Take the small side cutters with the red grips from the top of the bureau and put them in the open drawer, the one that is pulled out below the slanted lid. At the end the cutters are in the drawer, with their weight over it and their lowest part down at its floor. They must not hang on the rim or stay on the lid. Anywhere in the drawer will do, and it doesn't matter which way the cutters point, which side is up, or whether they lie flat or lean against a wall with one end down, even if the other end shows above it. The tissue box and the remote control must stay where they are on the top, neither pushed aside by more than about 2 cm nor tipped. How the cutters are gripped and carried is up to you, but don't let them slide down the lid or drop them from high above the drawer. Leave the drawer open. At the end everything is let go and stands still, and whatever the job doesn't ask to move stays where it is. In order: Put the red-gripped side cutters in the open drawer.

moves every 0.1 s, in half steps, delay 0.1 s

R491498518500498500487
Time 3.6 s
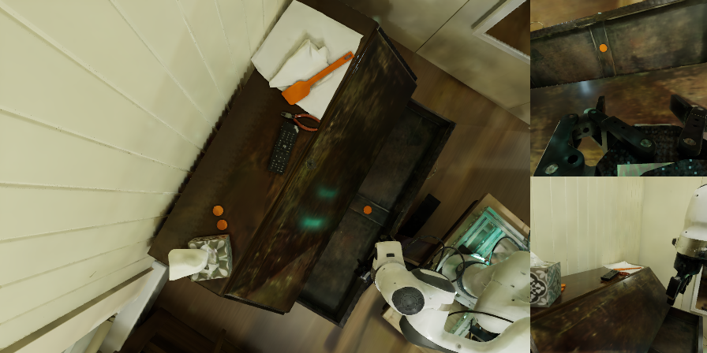C587 R580850210497597523434515427088e691752158

R484496536498498500487
R470492567498496500489
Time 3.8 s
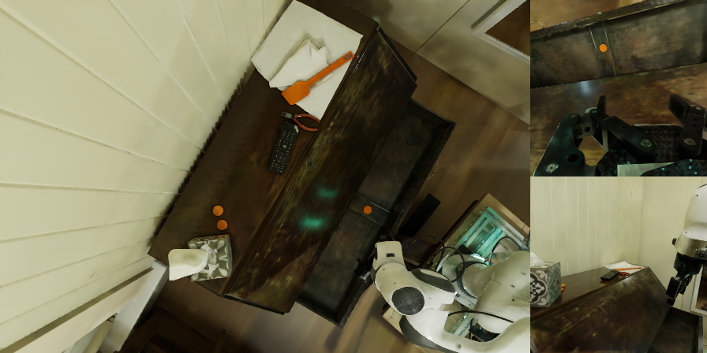C587 R580850210497597523434515427081e691752158

R457488594498492500500
R441484619496490501500
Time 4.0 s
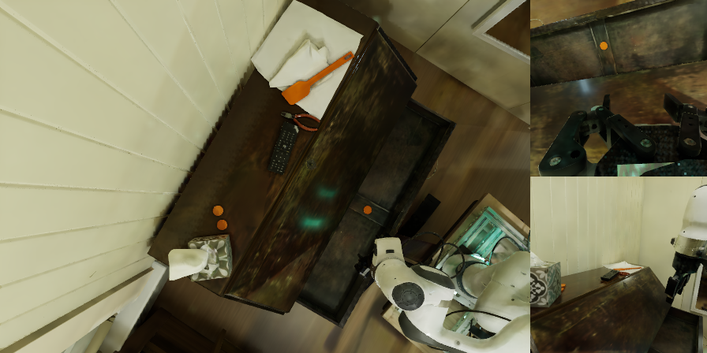C587 R579850214496597523434515426075e690751159

R431484633494488499500
R425486640494486499500
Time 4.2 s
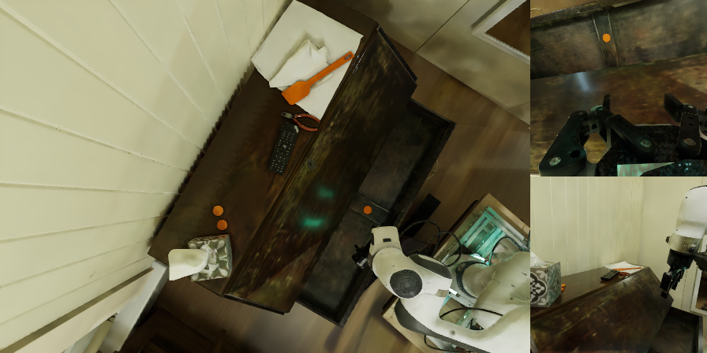C587 R576848222495597522435514425075e685750162

R423486643492484500500
R421488643492482500500
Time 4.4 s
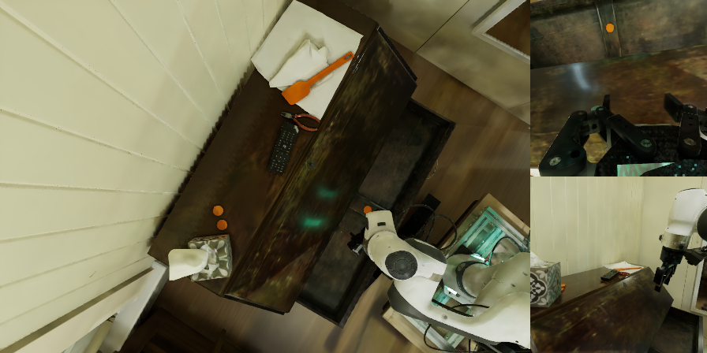C587 R572847231494598521438512423075e679748168

R421486643492482500500
R419486643494482499500
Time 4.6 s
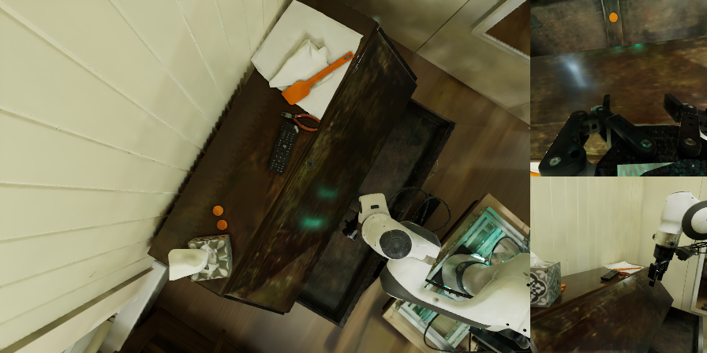C587 R567846241493598518441510420075e673747174

R419484643494480499500
R423484643494480499500
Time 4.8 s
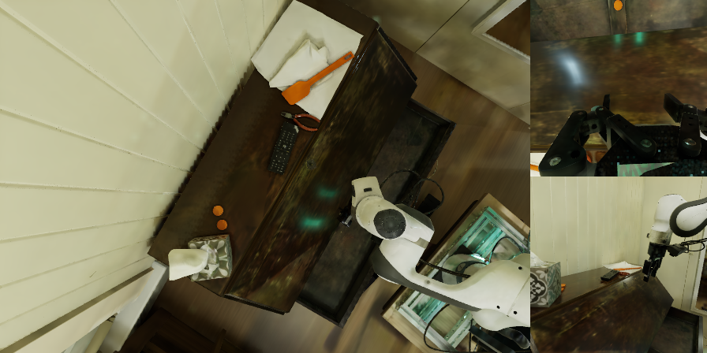C587 R562845251491598516444509418075e667747181

R425484644494480499500
R429484643491482498500
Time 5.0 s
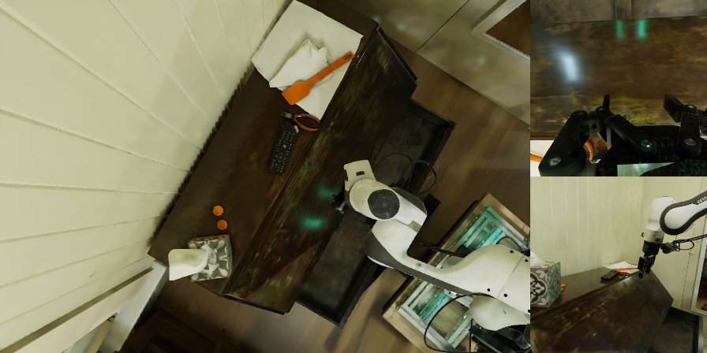C587 R557844261489598515447507415075e662748188

R429482642491482498500
R427482642491482498500
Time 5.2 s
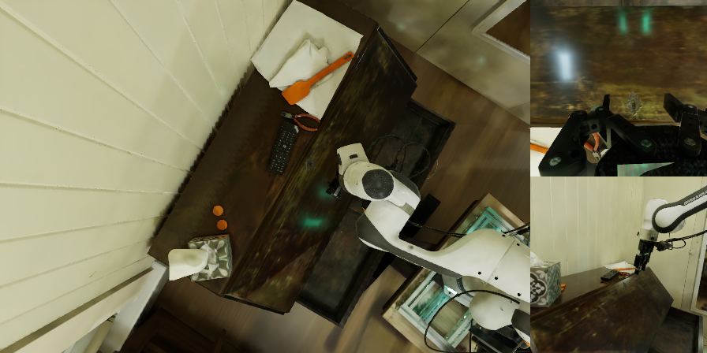C587 R553843271489598513451506413075e656750195

R425482640490482500500
R423482641490484500500
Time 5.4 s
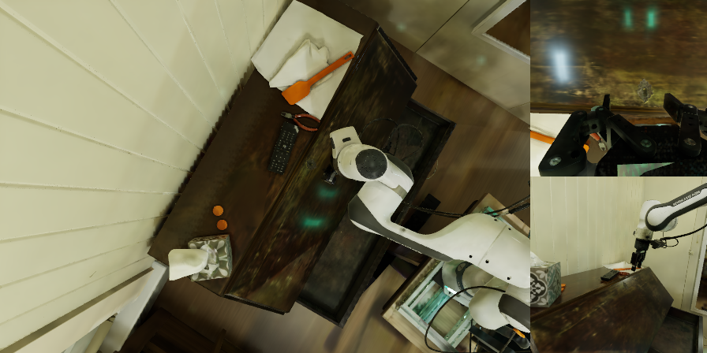C587 R549842281489599512454505411075e651753202

R423482643490484500500
R427484632490486500500
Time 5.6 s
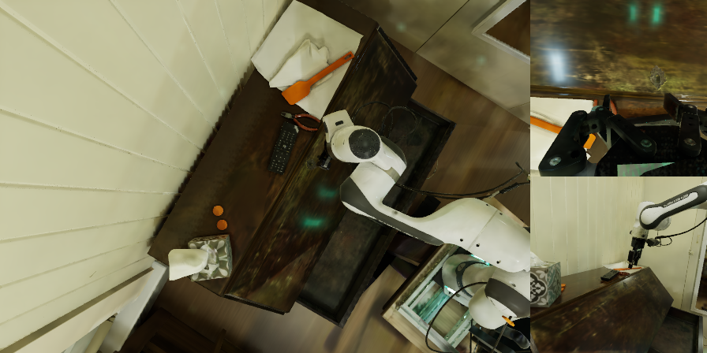C587 R545840290488599510458504409075e646758210

R431486621492488501500
R441488599494490501500
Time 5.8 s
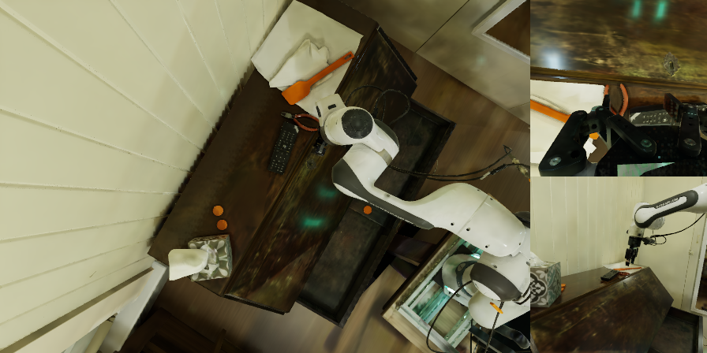C587 R541840299488599508460502408075e641763217

R452488578494492501500
R465490553496494501500
